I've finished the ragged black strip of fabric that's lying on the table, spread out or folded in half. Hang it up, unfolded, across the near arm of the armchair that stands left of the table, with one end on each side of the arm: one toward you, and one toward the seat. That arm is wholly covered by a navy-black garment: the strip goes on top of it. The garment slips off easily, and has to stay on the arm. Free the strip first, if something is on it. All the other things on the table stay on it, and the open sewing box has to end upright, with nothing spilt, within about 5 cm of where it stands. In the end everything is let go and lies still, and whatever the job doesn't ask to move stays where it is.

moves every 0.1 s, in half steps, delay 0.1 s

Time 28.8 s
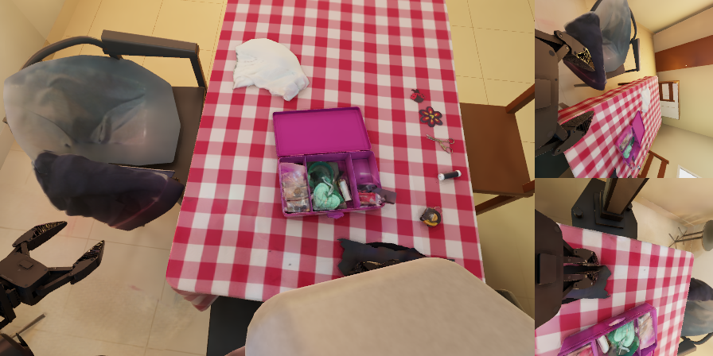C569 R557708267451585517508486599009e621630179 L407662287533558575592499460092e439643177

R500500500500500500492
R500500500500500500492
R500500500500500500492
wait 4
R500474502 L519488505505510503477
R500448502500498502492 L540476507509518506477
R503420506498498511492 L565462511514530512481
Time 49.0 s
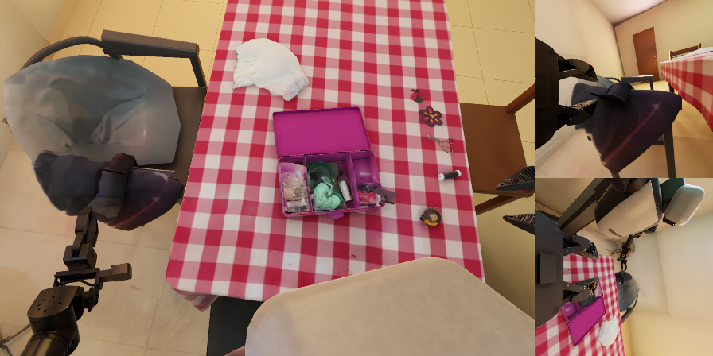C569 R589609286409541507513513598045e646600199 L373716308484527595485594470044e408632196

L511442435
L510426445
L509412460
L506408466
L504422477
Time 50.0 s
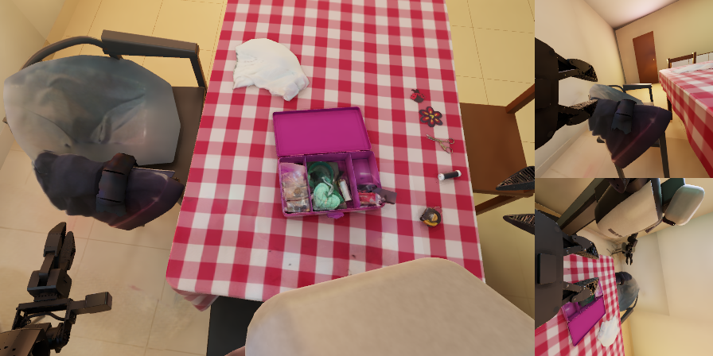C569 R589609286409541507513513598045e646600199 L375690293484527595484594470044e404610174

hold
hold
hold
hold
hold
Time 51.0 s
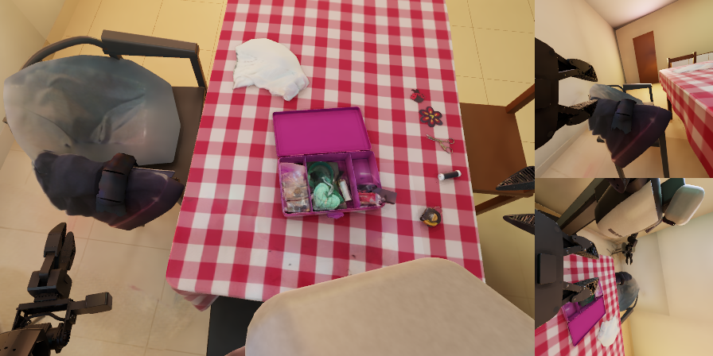C569 R589609286409541507513513598045e646600199 L375690293484528595485594470044e404610174

done
